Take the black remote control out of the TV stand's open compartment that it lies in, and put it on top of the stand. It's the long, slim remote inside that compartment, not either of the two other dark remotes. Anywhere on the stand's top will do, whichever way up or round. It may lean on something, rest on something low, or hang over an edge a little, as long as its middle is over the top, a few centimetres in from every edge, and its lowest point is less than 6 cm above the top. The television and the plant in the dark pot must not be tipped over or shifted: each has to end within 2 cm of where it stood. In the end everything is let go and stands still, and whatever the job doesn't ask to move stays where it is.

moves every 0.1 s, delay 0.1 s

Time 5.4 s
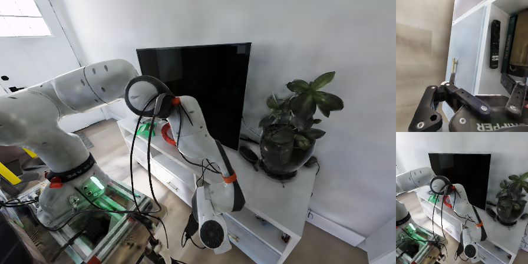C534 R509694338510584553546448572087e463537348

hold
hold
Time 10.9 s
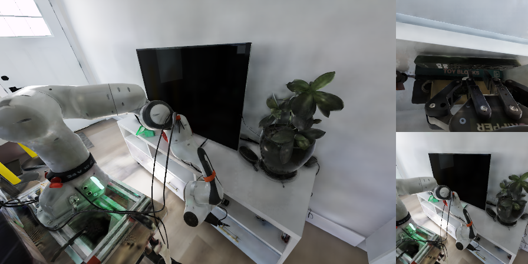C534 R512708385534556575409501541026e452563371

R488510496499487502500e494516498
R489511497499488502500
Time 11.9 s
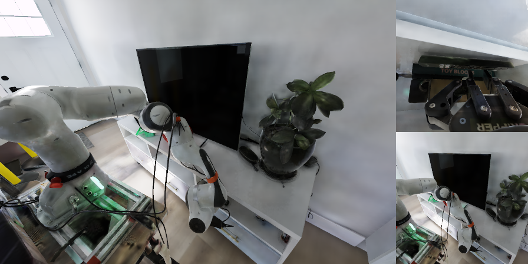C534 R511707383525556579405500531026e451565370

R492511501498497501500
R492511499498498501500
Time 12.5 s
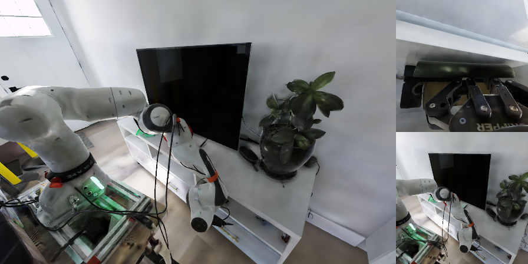C534 R510709385523555580404499528026e450567370

R497506493
R497506493
R497506493
R497506493
R497506493
R497506493
R497506493
R497506493
R497507493495502501500
R497507493492502501500
R497507492490503502500
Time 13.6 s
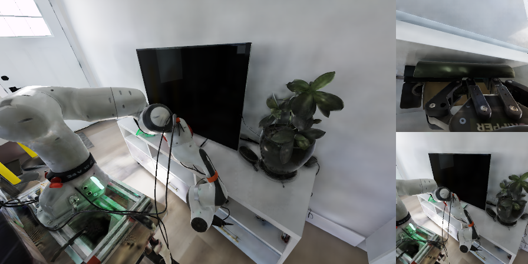C534 R510709385522556580404499528026e450567371

R496507490489504502500
R496507488490504502500
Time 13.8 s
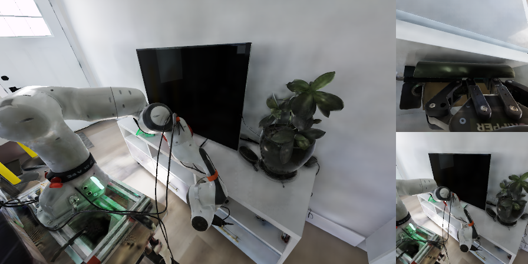C534 R510709385522558579404498528026e450566372

R495506487492504501500
R495506487493503500500
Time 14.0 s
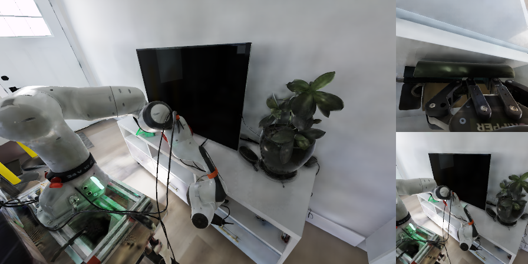C534 R510709385521560577404498528026e450566373

R495506487494503500500
R495506487494503500500
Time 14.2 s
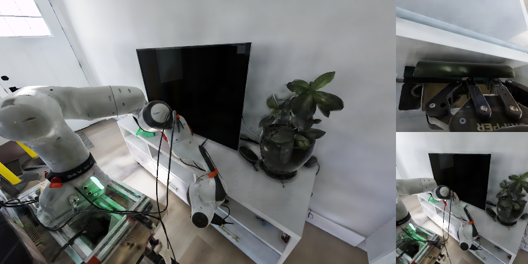C534 R510709385521560577404498528026e450565373

R495506487494503500500
R495506487494503500500
R495506487494503500500
R495506487494503500500
R495506487494503500500
R495506487494503500500
R495506487494503500500
R495506487494503500500
R495506487494503500500
R495506487495503500500
R497502490499501499500
R498498494503499497500
R498495492503499497500
R498492491503500497500
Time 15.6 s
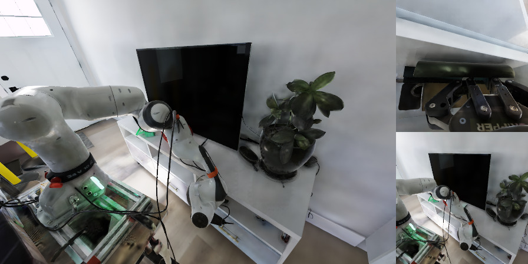C534 R509709385521559578404498527026e450566373

R500489492502500497500
R501485493501501497500
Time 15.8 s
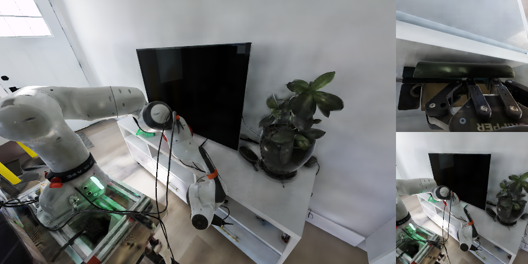C534 R508709384520559578404498527026e450566373

R502485494501501497500
R503485495501501497500
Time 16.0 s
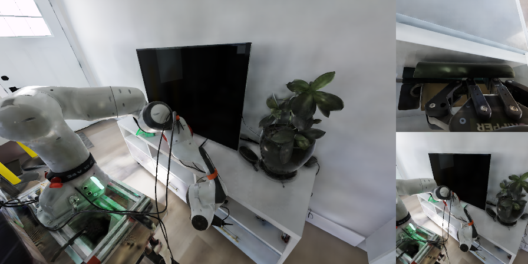C534 R508709384520559578404497527026e450566372

R504485496501501497500
R505485497501501497500
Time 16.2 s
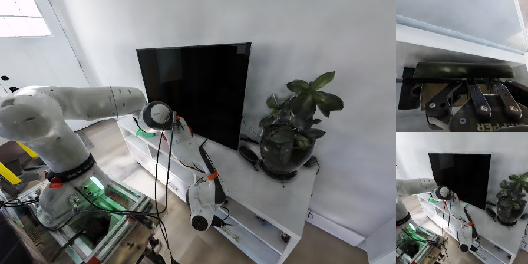C534 R508709383520559578404497526026e450566372

R505485498501502497500
R505485498501502497500
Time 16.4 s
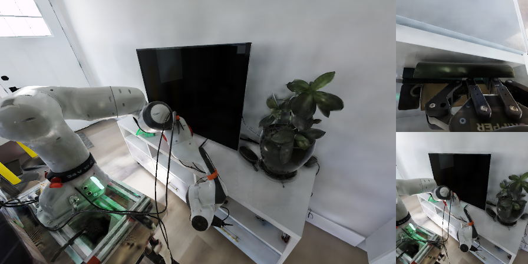C534 R508709383519559578403497526026e450566373

R506485499502502497500
R506486500502502497500
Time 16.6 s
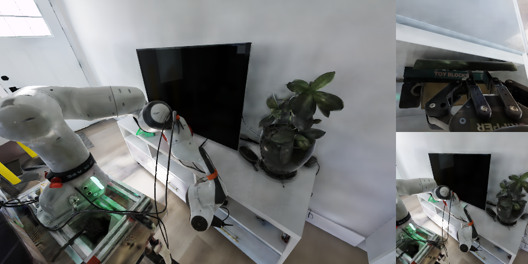C534 R508708382520559578403499526026e450565373

R505489502502502498500
R504493502
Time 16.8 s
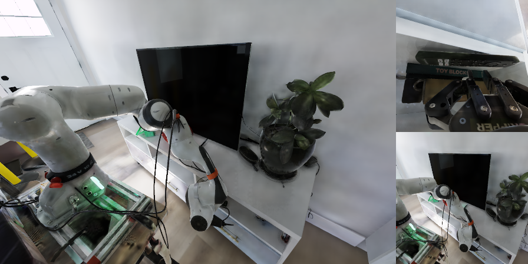C534 R509706382521559578404500527026e451563373

R501497503
hold
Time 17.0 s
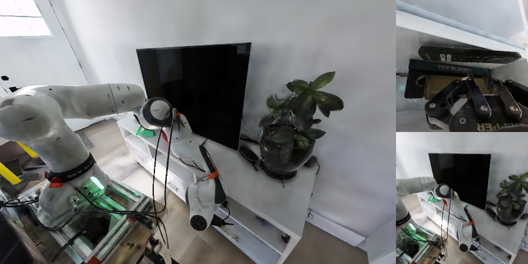C534 R509705383523558578404500528026e451562373

R499502501
R500503500
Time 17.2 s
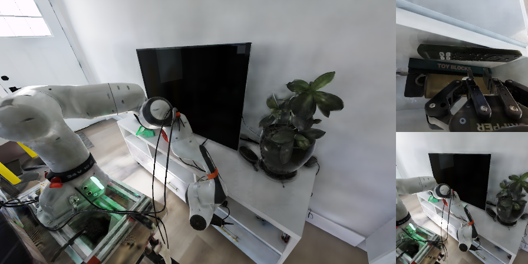C534 R509705383523557579404500528026e452562373

R500502499
R501502499
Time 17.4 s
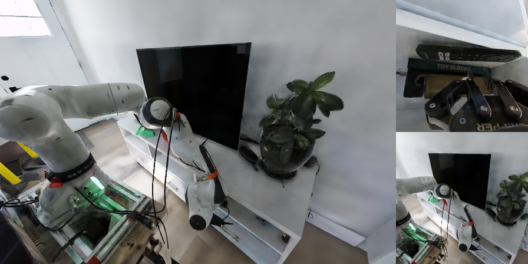C534 R509705383523557579404500528026e452562372

R501502499
R500502499
R501502499
R501502500
R501502500
R497499495498506509540
R493495491496513518540
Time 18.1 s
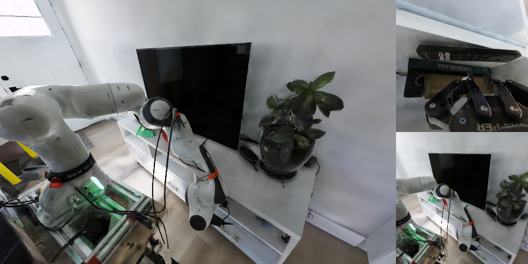C534 R509705383523558579404499528029e452562372

R488494486493519526540
R486490486491523530540
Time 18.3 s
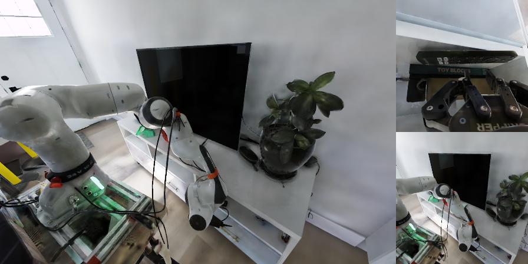C534 R508705380522561576407489535046e452560373

R483491488491524532540e504460513
R481493491491525532532e504462511
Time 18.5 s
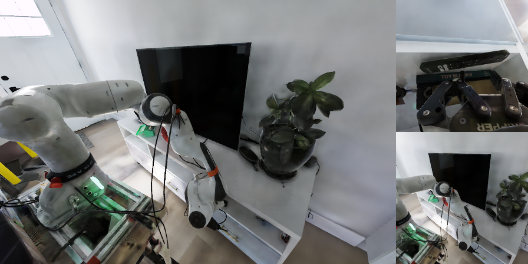C534 R506705378520568571414477546064e453557374

R481497492492527532524
R482501491493529531515
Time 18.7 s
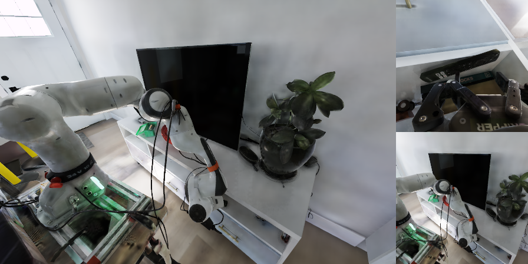C534 R504705377516574566424467556081e453553375

R484506490495531529506
R486511491496532528500
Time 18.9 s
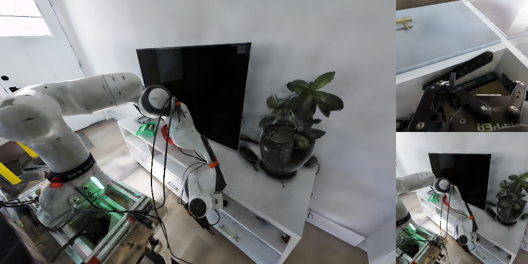C534 R502706375514578561438458567087e453551376

R488514493497534527500e505496491
R491515495498535525500e507498488
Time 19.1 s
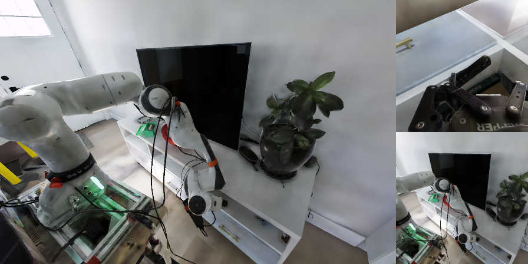C534 R499709374512581558455452576087e453551375

R497515499499536523500
R500514500499536522500
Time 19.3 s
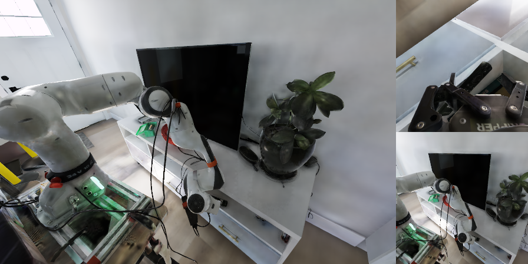C534 R498711374512582556474449582087e454551374

R502512503499537522500
R502511506499537521500
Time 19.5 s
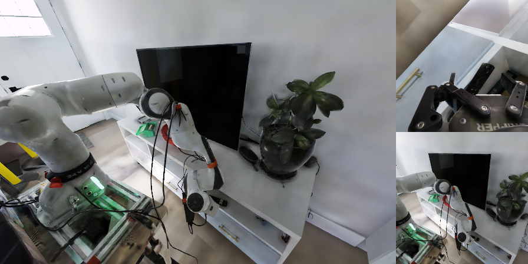C534 R498713374513583554494447584087e455552372

R502508508498534519500
R501506509498530517500e502498497
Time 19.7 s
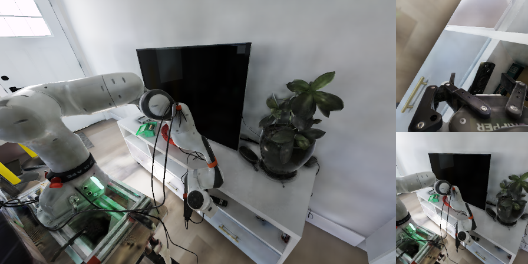C534 R499714376514585551513447584087e455552372

R500504506498521512500e502498497
R500502502499514507500
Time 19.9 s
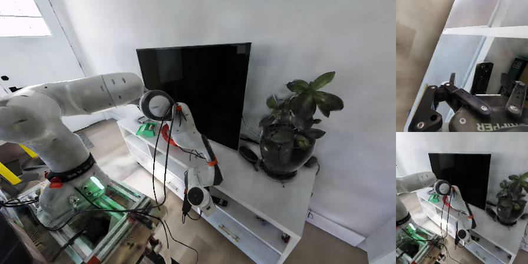C534 R499715378513586549525449582087e455552372

R500500498499509504500
R498500496499506503500
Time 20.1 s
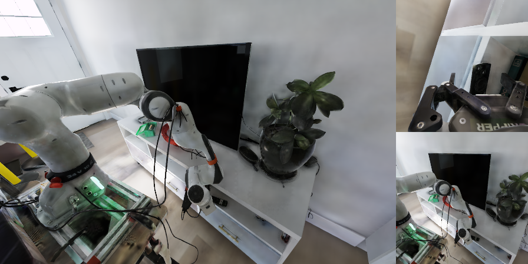C534 R499715378514586549528449581087e455552371

R497500496499505503500
R497500498499504503500
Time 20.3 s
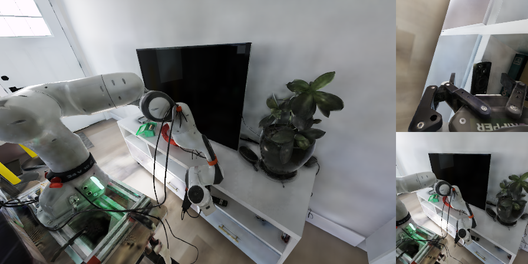C534 R500715378514586549530449581087e455552371

R497499499499503502500
R497499500
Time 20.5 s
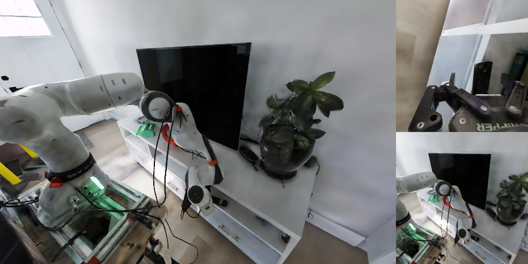C534 R499715377514586548532450580087e455552371

R498499500
R498499499
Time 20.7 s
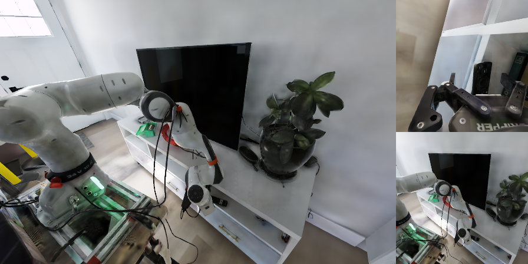C534 R499715378514587548533450580087e455552371

R498499499
R498499499
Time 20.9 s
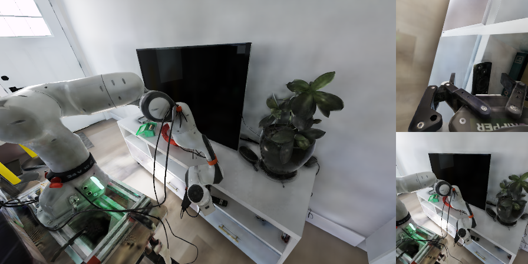C534 R499715378514587548533450580087e455552371

R498499499
hold
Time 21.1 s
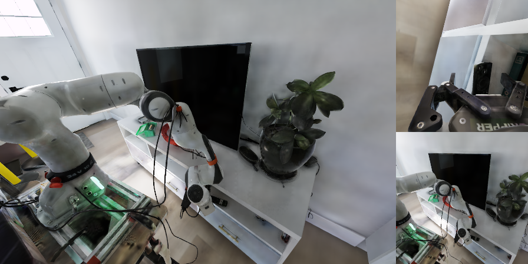C534 R499715377514587548533451580087e455551371

hold
hold
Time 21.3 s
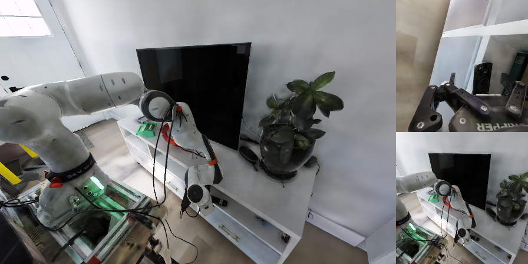C534 R499715377514587548533451580087e455551371

hold
hold
R501500501500500500460
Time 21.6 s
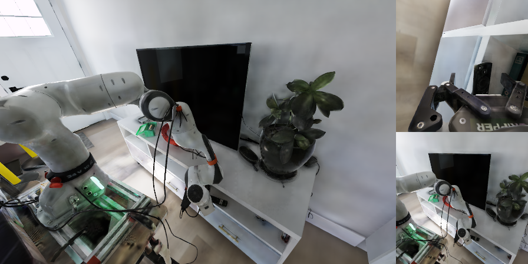C534 R499715377514587548533451580087e455551371

R501500502500500500460
R501500502500500500460
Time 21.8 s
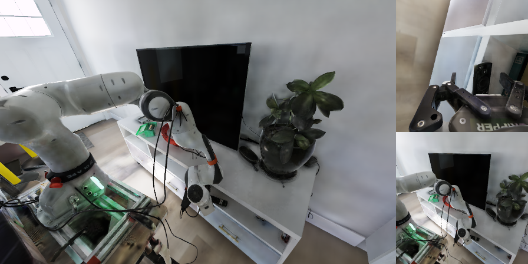C534 R499715377514587548533451580075e455551371

R501500502500500500460
R501501502500500500460
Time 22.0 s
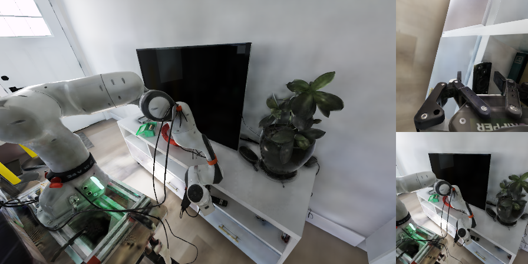C534 R499715377514587548533451580056e455551371

R500501502500500500460
R500501502500500500460
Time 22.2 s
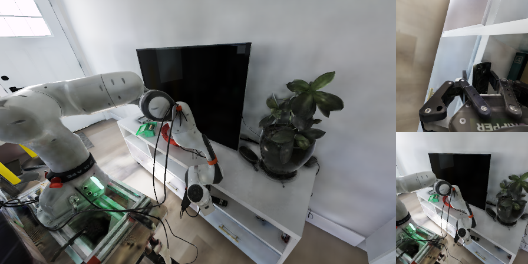C534 R499714377514587548533450580038e455551371

R500501501500500500462
R500501501500500500463
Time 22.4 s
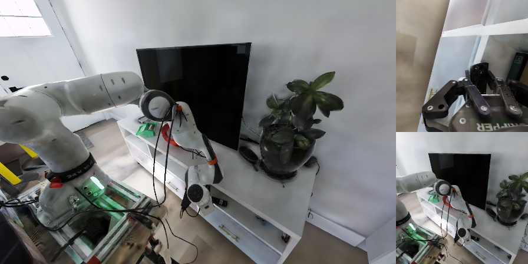C534 R499714378514587548533450580037e455551371

R500501501500500500463
R500501501500500500463
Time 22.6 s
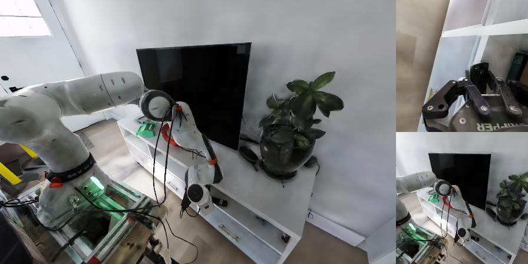C534 R499714378514587548533450580037e455551371

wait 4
R500499492
R500497485
R500492473
R500488462
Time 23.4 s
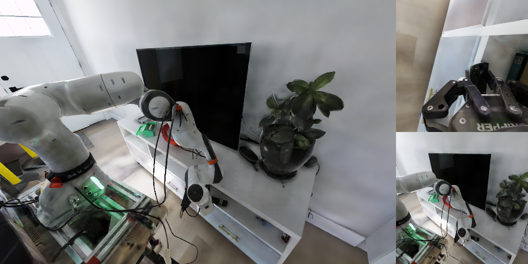C534 R499714376514587547533451581037e455551371

R505480453
R509472447
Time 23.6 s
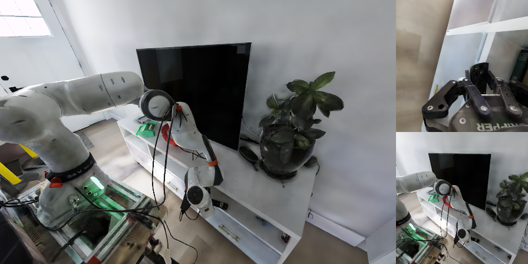C534 R499714370514588546534452581037e456550369

R518463442
R523456439
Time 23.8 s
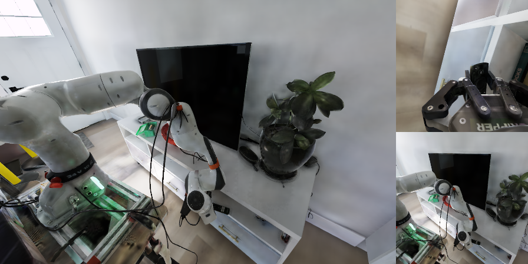C534 R501711361514588545534453581037e458548366

R526448440
R526443442
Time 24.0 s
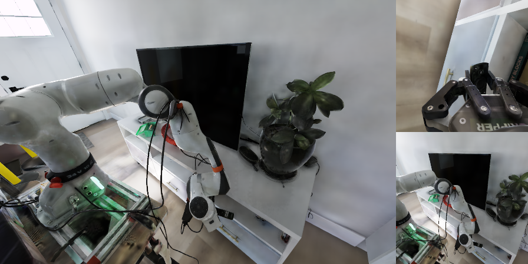C534 R506705351515588545533452582037e460545362

R521433453
R517425463
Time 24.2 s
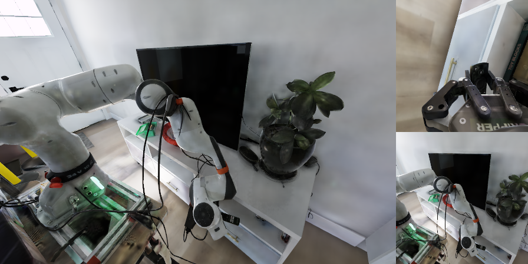C534 R510697342515588546533452581037e461539359

R510416475e499429487
R505411484e493423491
